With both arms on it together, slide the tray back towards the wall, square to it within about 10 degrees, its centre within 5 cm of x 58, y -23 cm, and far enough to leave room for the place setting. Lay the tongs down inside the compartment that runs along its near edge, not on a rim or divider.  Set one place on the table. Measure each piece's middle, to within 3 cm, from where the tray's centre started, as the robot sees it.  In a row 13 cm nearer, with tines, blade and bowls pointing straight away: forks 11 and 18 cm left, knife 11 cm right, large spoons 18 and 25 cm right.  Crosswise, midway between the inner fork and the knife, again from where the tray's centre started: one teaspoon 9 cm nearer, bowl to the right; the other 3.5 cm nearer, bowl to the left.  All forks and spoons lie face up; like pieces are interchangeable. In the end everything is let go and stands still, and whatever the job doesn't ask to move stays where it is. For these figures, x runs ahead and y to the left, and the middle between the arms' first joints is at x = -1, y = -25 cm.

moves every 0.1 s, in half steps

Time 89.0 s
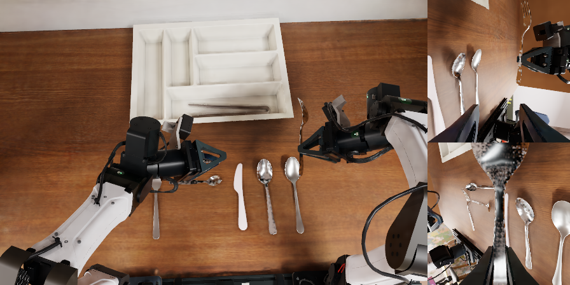C569 R548690318424565507565576496012 L503686311591534523535407499037

R407450479508506550490 L479486487488506458500
R407450476505506550490 L481496487485506463500
R409448472501504551490 L480506491482506466500
R412448469497504552490 L480512491479504471500
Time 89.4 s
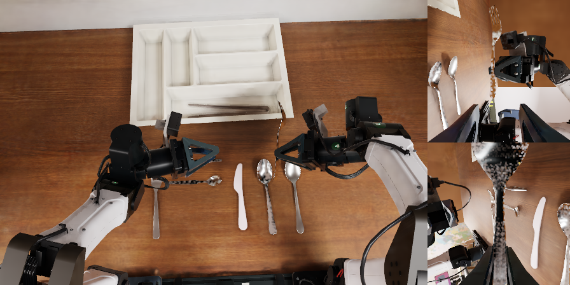C569 R534689316413548512548588502012 L500681313596513524515401492037

R416450468494504552490 L481514493477504472500
R427452465487502547490 L482514494478504477500
R436458460478500542490 L481518495474502478500
R447464464477500538490 L485522494473502486500
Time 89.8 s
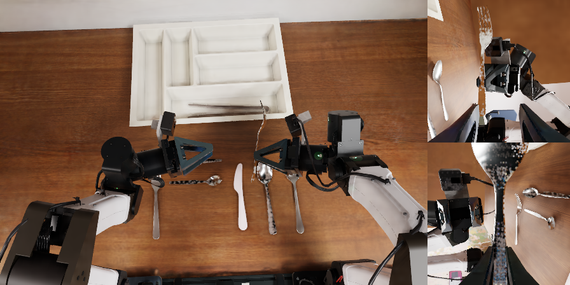C569 R523686314405528516529595508012 L498680313597499524502400491037

R452470464476498533490 L489524493474504493500
R456476466475498529490 L492520494480502498500
R456480469475496526490 L493516495489502499500
R463486474474498522490 L495516497492502499500
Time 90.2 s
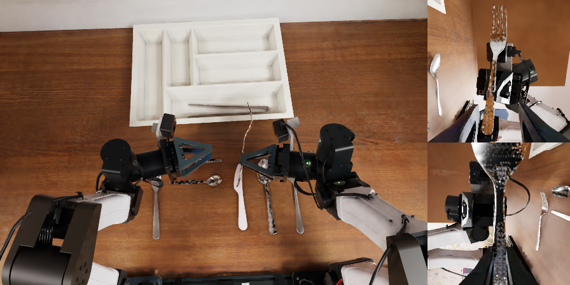C569 R515683310402512514514599510012 L498681313597499523499400499037

R468498480472498516490 L495516497493500501500
R482500491476502509490 L495514497493500501500
R485500497482504507490 L496508498
R484496500491504508490 L497504500
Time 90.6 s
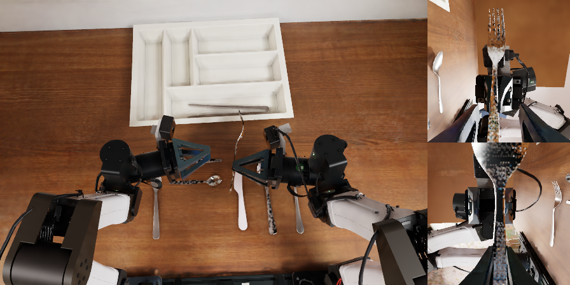C569 R511683307401507512507600501012 L497682313597500523499400501037

R484496500494504508490
R484498500494504508490
R486496502495504507490
R484496503495504507490
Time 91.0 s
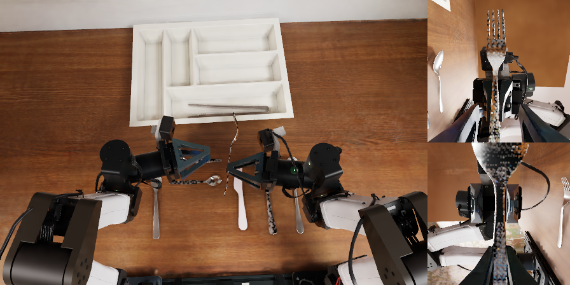C569 R508683306401503511503600500012 L497682312597500523499400502037

R487496503497504505490
R492496506497504503490
R498496507
R499492508
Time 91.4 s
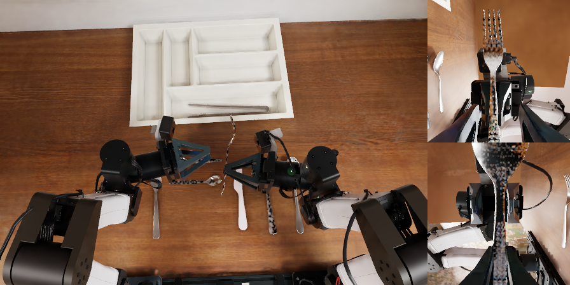C569 R507683305401502511501600497012 L497682312597500523499400502037

R501492507
R501492507
R499492506
R498492504
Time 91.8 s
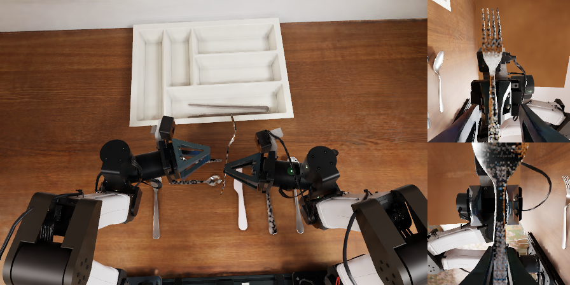C569 R507683306401502512502600497012 L497682312597500523499400502037

R500492503
R500490503
R500492503
R500492503
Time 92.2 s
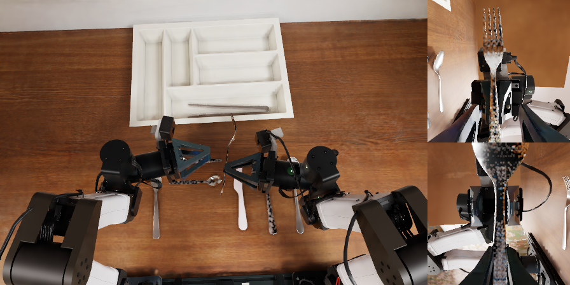C569 R507683306401502512501600497012 L497682312597500523499400502037

R500494503
R500494503
R500494503
R500496503
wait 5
L518500503
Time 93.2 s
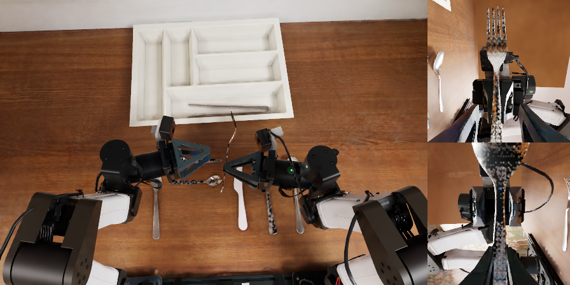C569 R507682306401501512501600498012 L497682312597500523499400502037

L534502506
L534500506
L535494510
L533488514507498499500
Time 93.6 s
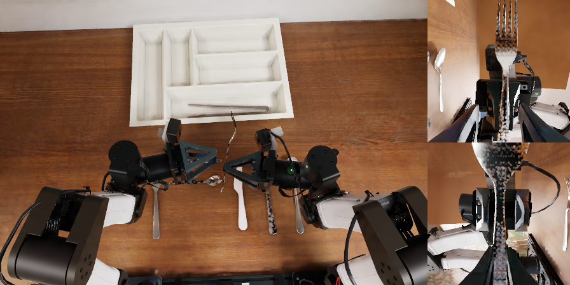C569 R507682306401501512501600498012 L501685312598502522500400505037

L534486516507498499500
L532480517509498498500
L529478520510498497500
L528478518510498497500
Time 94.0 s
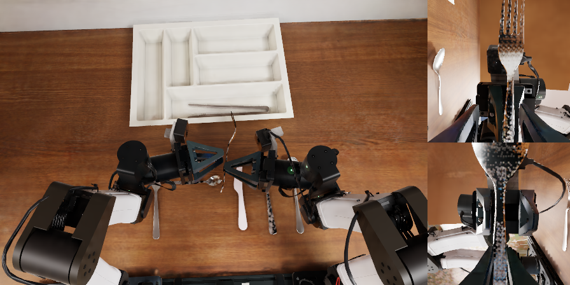C569 R507682306401501512501600498012 L505686312597502522501400505037

L528480518509498498500
L530478517507500496500
L526478515507500496500
L520480515506500498463
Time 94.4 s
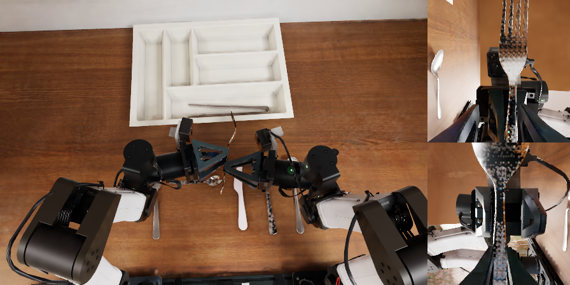C569 R507683306401502513502600497012 L507685313597502522501400504026

L516478513507500496463
R499494498 L513484510503500497487
R499494496 L511490507502500499493
R499494496 L511490507502498499493
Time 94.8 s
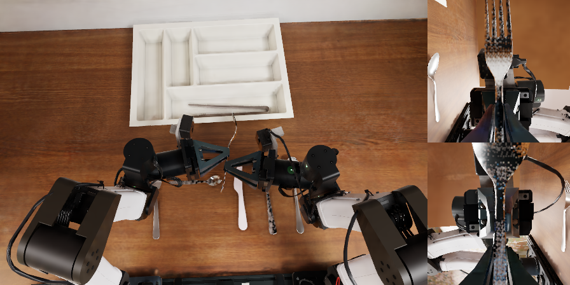C569 R507683307401502514502600497012 L508684314598501522500400502009

R499494496 L511490507502498499493
R498496494 L509492505
R498496494 L509492505
R498496494 L509492505
R498496494 L509492505
R498496494 L509494505
R498498494 L509494505
R498496494 L509492505
R498498494 L509494505
R498498494501498502524 L508494504
R498498494501498502524 L508494504
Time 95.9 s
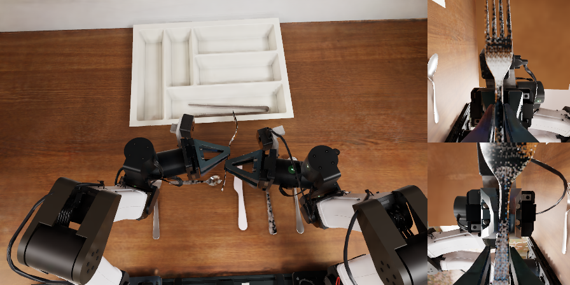C569 R507682307401500514501600500026 L508684314597501522500400502009

R496502493498498501518 L508494504
R499510496492498499500 L501494504
R500510497492500499500 L498492504
R500510497493500498500 L500492503
